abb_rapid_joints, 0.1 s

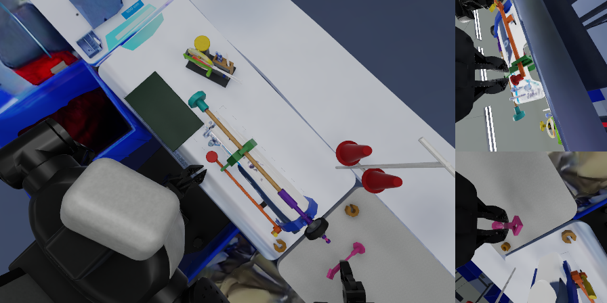R joints -26 -98 59 -79 50 -43 -2, 315 -596 108, 36 17 -92, 54 76 36, 16. L joints 14 19 -64 -76 140 23 -80, 200 -11 111, 93 -20 30, 7 92 37, 14. Camera 263 -78 1104, 5 5 -100, 71 -70 0
T_ROB_R: MoveAbsJ [-25.6,-98.5,58.7,-78.8,49.7,-42.8,-2.3], vmax, fine, tool0;
T_ROB_R: g_MoveTo 15.9;
T_ROB_L: MoveAbsJ [14.3,19.4,-64.3,-75.9,139.8,23.3,-80.4], vmax, fine, tool0;
T_ROB_L: g_MoveTo 14.2;

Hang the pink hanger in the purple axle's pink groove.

T_ROB_R: MoveAbsJ [-28.6,-90.4,50.6,-64.3,39.4,-60.9,12.5], vmax, fine, tool0;
T_ROB_R: g_MoveTo 0.0;
T_ROB_L: MoveAbsJ [17.9,24.2,-63.0,-84.3,134.8,10.6,-75.1], vmax, fine, tool0;
T_ROB_L: g_MoveTo 0.0;
